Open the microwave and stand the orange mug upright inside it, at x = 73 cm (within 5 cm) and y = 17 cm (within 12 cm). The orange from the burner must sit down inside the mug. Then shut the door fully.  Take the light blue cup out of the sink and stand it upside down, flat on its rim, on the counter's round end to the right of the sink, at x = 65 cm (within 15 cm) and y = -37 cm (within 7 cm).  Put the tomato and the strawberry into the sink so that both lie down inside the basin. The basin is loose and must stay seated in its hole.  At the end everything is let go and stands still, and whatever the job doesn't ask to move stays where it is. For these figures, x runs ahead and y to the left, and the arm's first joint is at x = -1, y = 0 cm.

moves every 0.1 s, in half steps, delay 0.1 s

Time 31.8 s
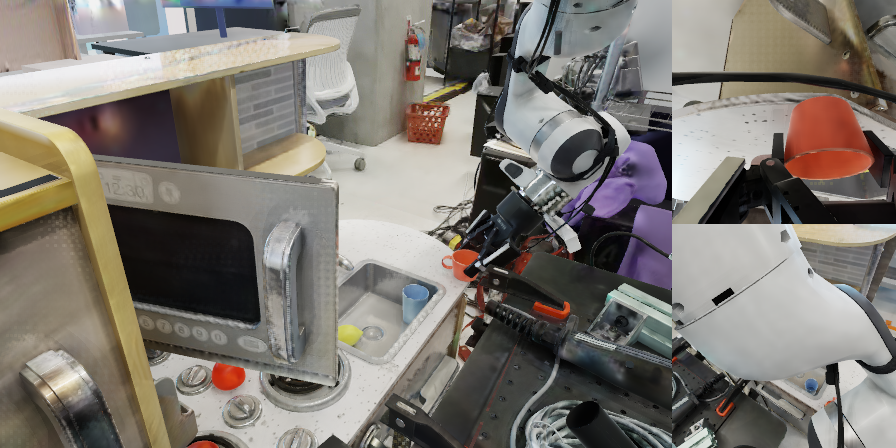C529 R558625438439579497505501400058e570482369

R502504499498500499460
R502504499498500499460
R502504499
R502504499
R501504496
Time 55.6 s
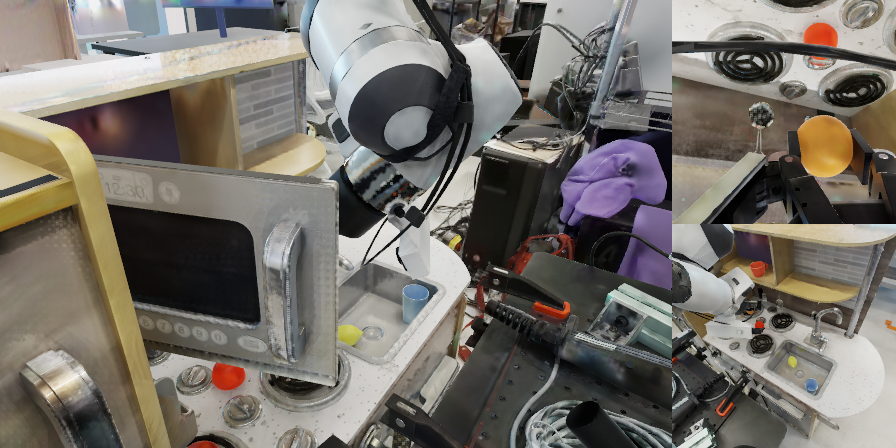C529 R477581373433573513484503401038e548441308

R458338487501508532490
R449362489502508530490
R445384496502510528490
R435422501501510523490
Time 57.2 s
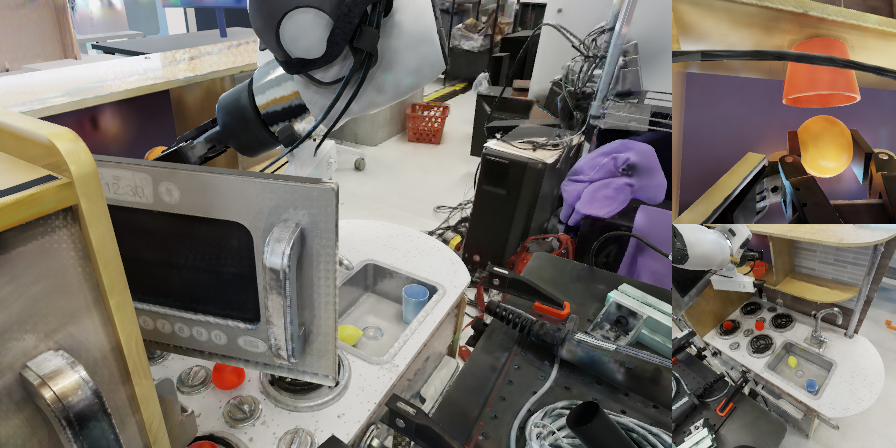C529 R445551380415547523475502403038e549439304

R486502498494502498490
R486504498495502496490
R488504498495502496490
R492504498495502496490
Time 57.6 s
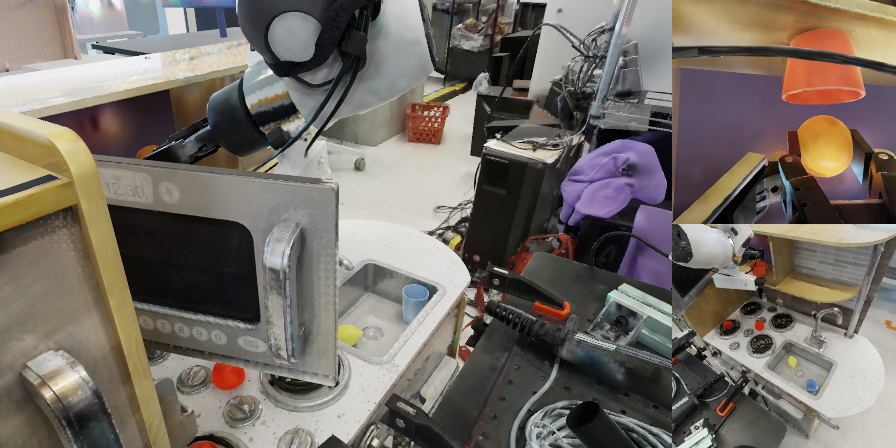C529 R442550381415546523475502403038e548440303

R497504495495502496490
R502504494495502496490
R502502494495502496490
R502502494495502496490
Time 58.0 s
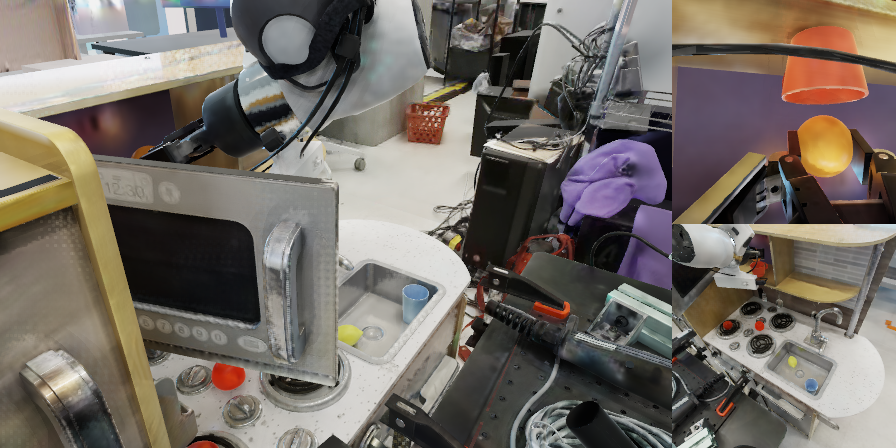C529 R441551381415547523474502403038e547441303

R502502492
R500502492
R500502492
R500500494
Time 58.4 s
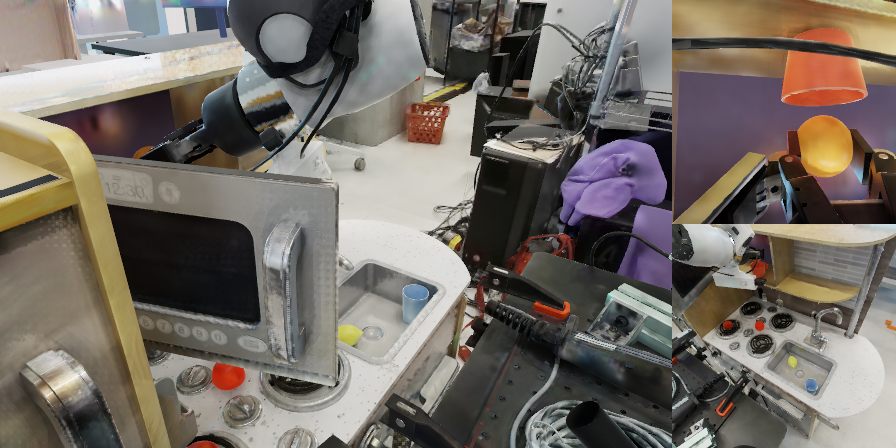C529 R442551381415548523473500404038e547441303

hold
hold
hold
hold
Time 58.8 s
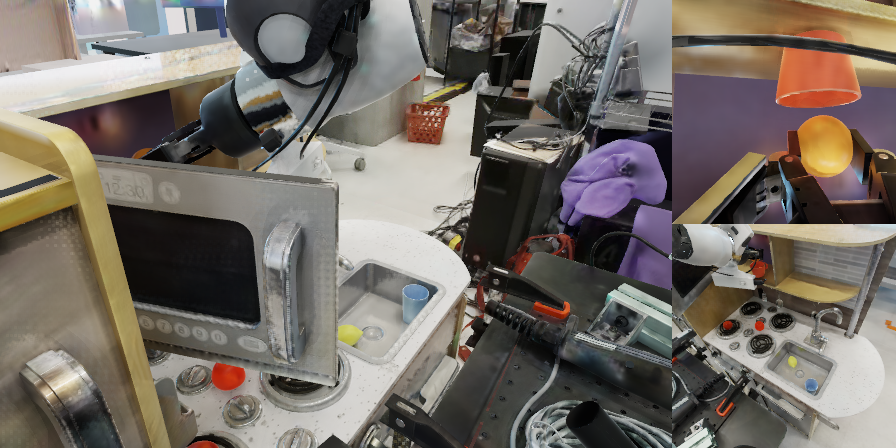C529 R442551380416549523474500403038e547441303

hold
R502502501
R502506501
R502512501
R502518501
R502524501
R502520501
R499518502
R498516501
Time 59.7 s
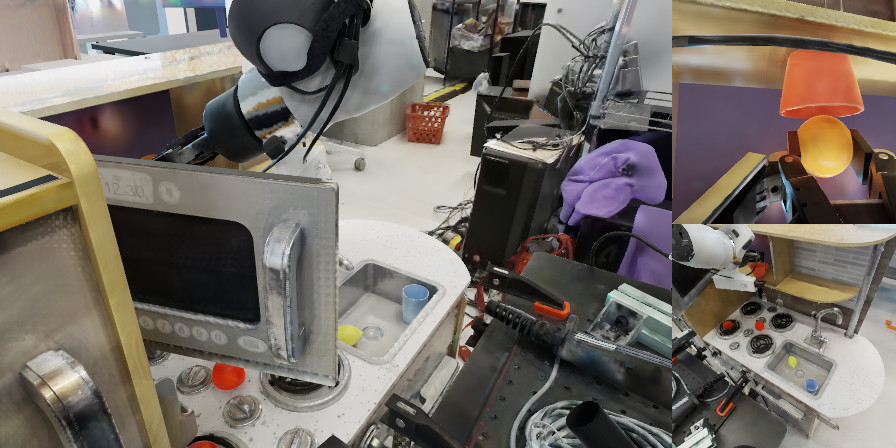C529 R442554380416550523474501403038e546442303

R496512501
R493508502
R493504502499500504522
R493502502501500504522
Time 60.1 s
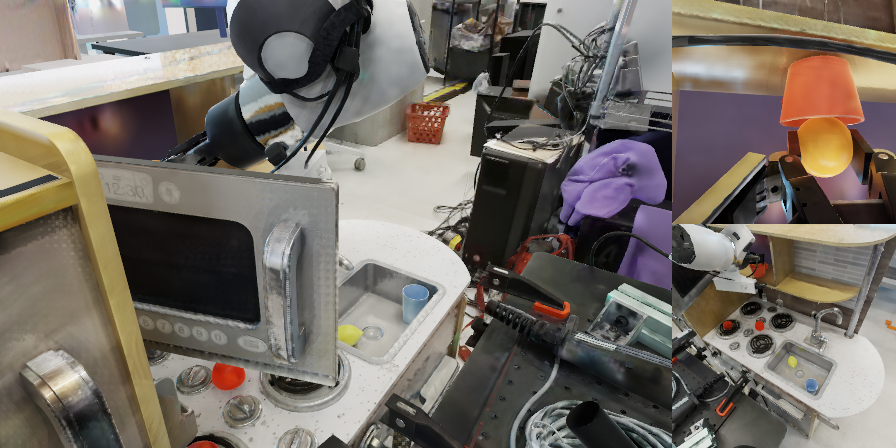C529 R443555380417550523474501403038e545443303

R493502502501500504522
R493502502501500504515
R495502503501500504507
R497502503
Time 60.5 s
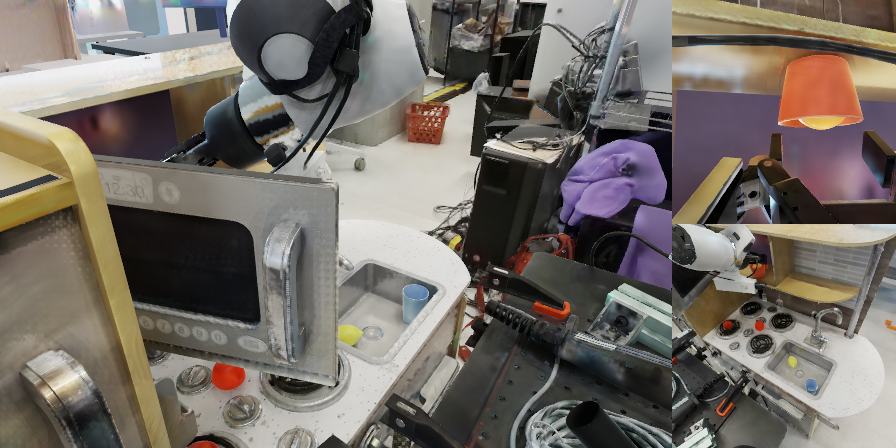C529 R442555380416550523474501403060e545443303

R499502504
R501500504
R501498504
R501496504
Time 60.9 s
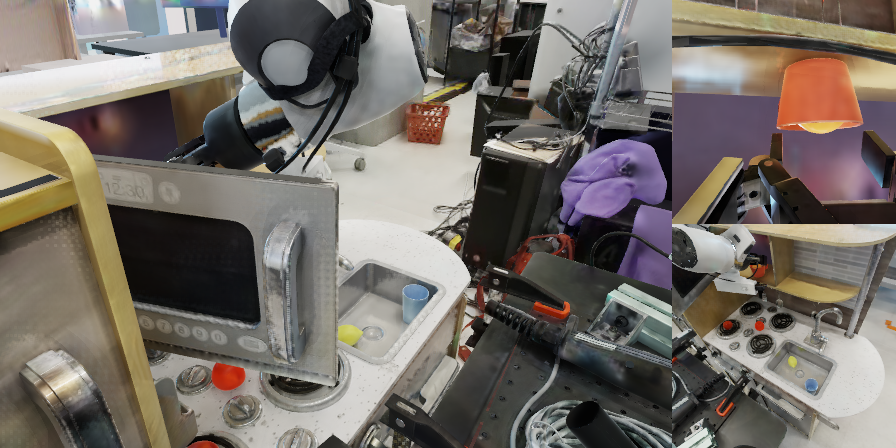C529 R442556380416549523474500403060e545444303

R501498502
hold
hold
hold
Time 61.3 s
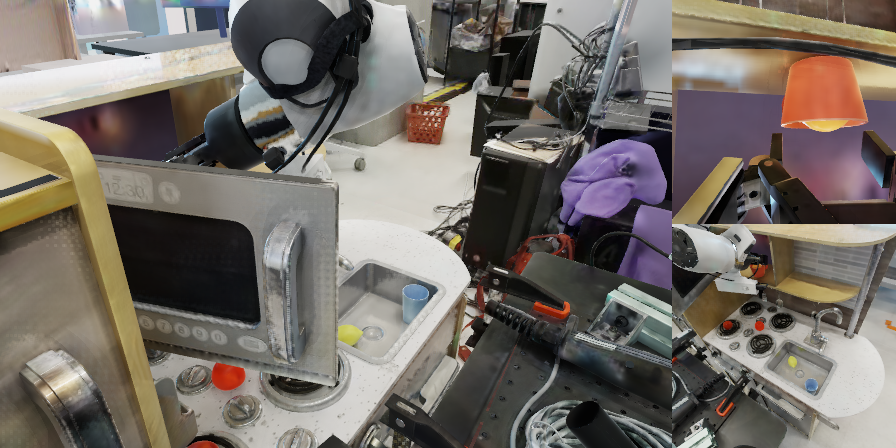C529 R442555381416548523474501403060e545443303

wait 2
R510496495
R521492492499500498500
R546482485496500493500
R573474478495498488500
R595464470494492477500
R605456463493486469500
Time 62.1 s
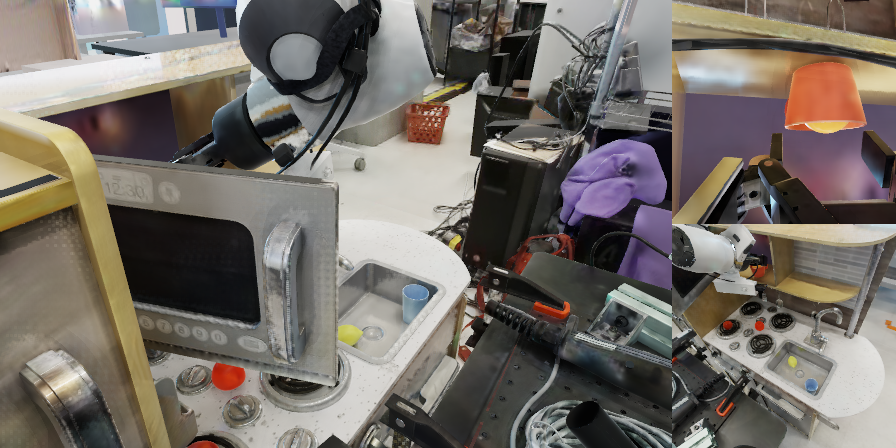C529 R446555381417551523475502403060e547441303

R609452457489480461500
R607452457487478459500
R598452450487474459500
R592450444489472461500
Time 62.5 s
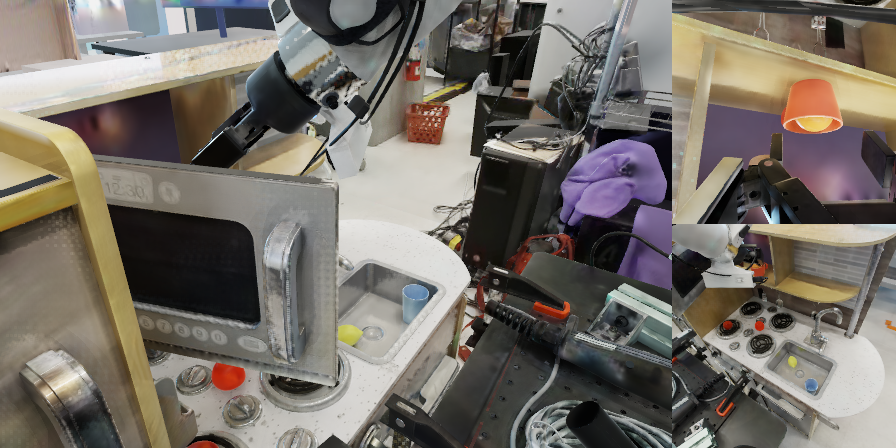C529 R459551377427567513486504401060e558432305

R580442428493468467488
R571436417497464474488
R562428404500460479479
R556422396501456482488
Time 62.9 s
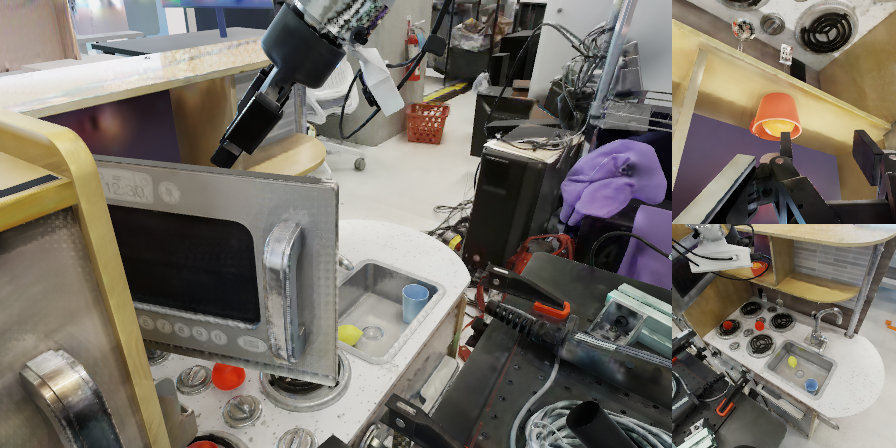C529 R468544370440580499507504400048e571425306

R552420390499454483478
R552422388498452485487
R553422393498454485478
R554424395500454485486
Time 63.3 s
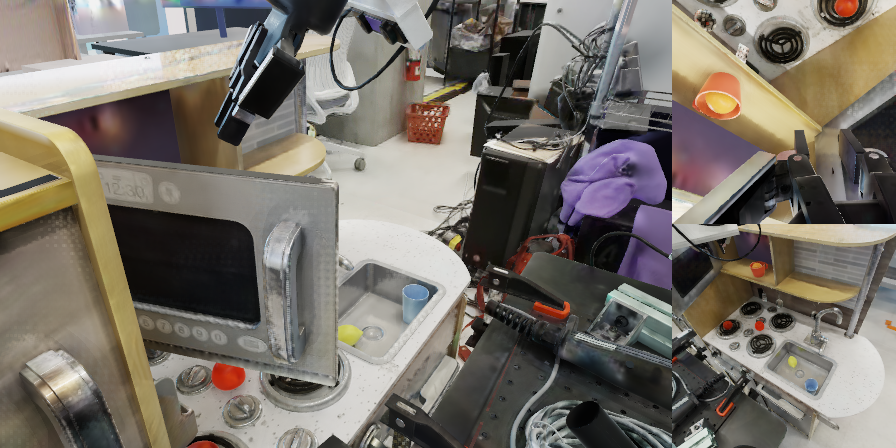C529 R473533357450585486533504406027e587420307

R552426397501456484480
R549430400503458482485
R539444403504472480488
R528458406509486478495
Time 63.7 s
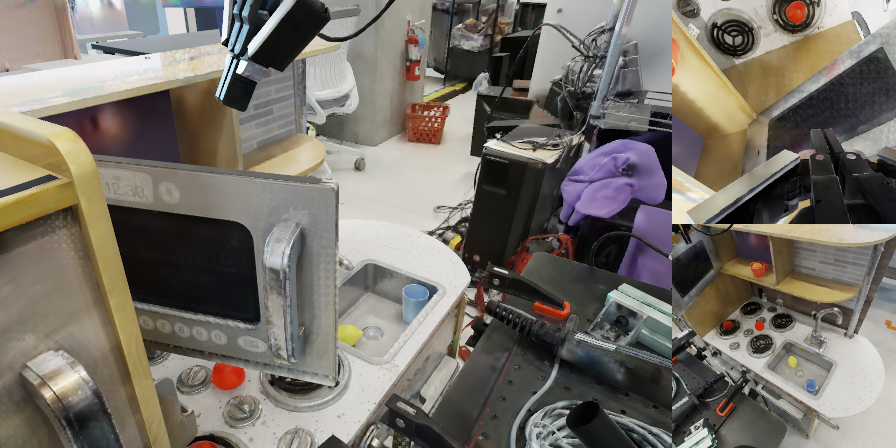C529 R478522341462589476556502418004e601418308

R519476430508496481500
R509490429510508480500
R504500430513518479500
R502504438513520479500
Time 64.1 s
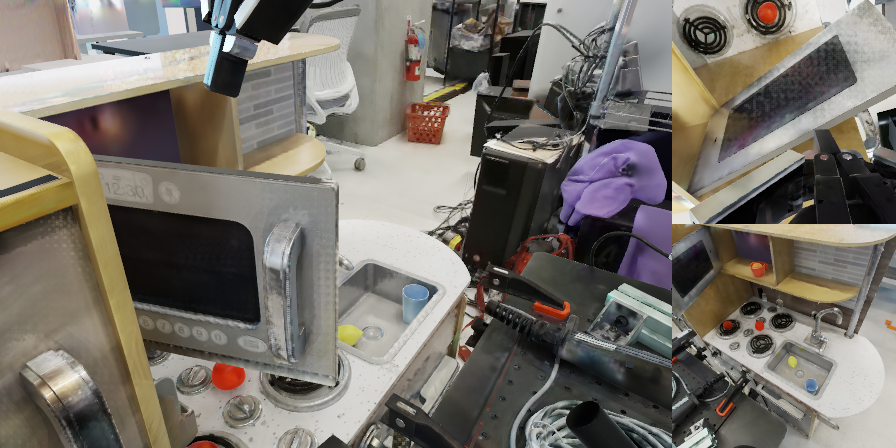C529 R479517328471593477561500421000e605418306

R498506429515524477500
R496506428516526475500
R495506440515524479500
R492524452514524481500
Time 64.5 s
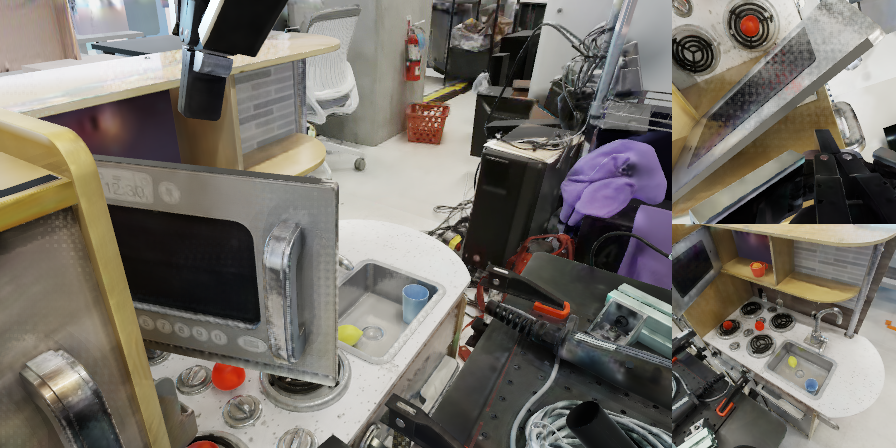C529 R479518315479597485555499416000e604417303

R489542461513522483500
R491570483510518486500
R490588499509514490500
R490576512508512494500
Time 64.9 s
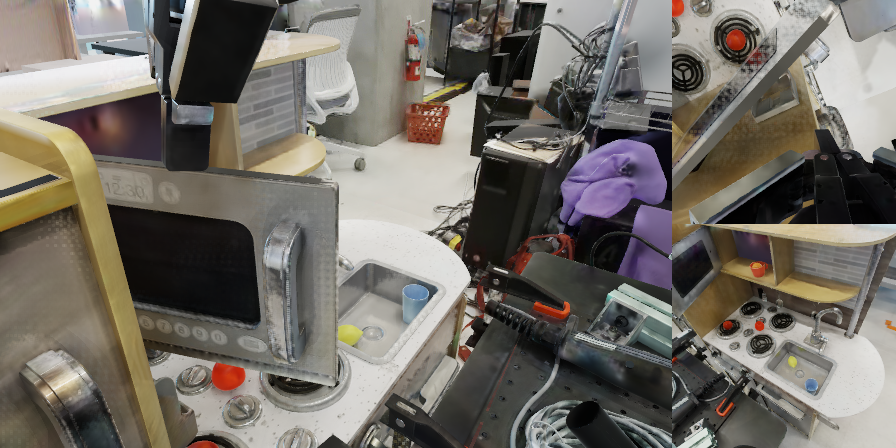C529 R479524308486598490549498413000e600418301

R491568516507510498500
R495556515504508499500
R499536525503512503500
R502520534503514505500
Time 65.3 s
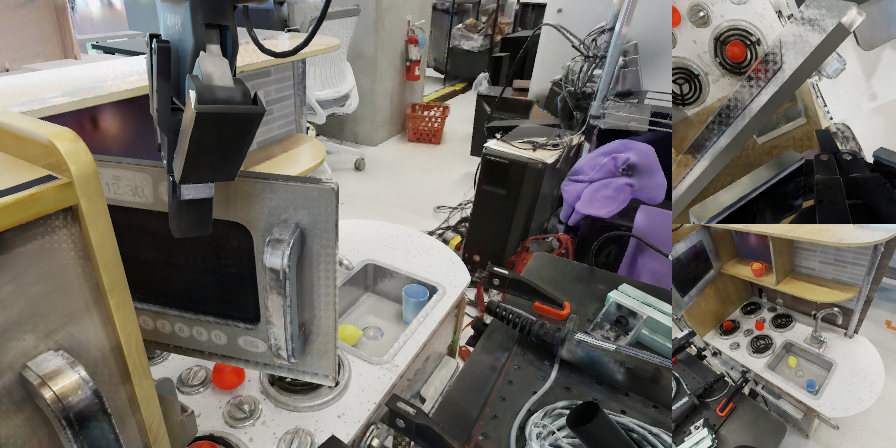C529 R478534309488599492547498412000e593418301

R505508560500520508500
R509502580499526510500
R511502576498526512500
R511500581496528513500
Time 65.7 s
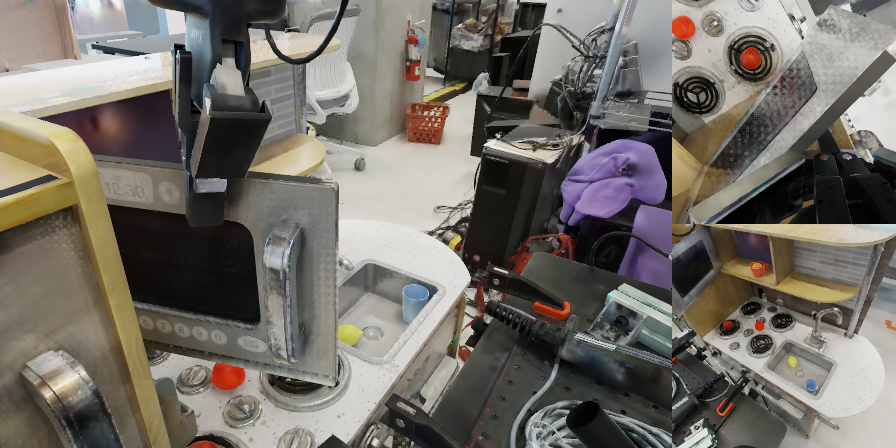C529 R478535318485599493541499409000e593418301

R509500582495532515500
R509498574496530513500
R501498580497534516500
R494498582497538518500
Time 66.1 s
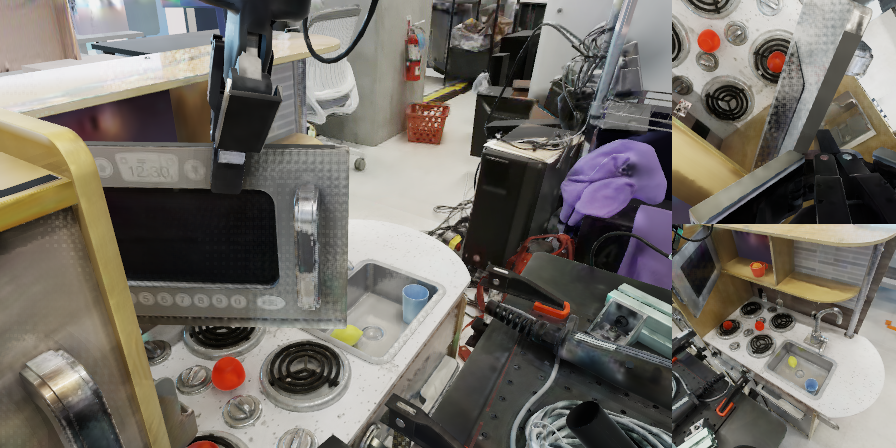C529 R478535330479598494528500404000e593418303

R493500567497532516500
R485506571499536516500
R475510576499542518500
R477514564500536515500
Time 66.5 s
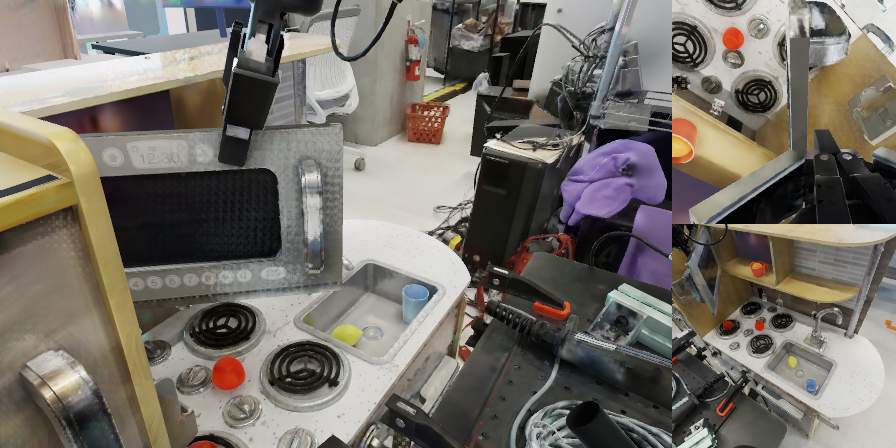C529 R477534341470595496514500401000e593418304

R473522569500538515500
R465528575502542515500
R466524565502536513500
R460532570502538513500
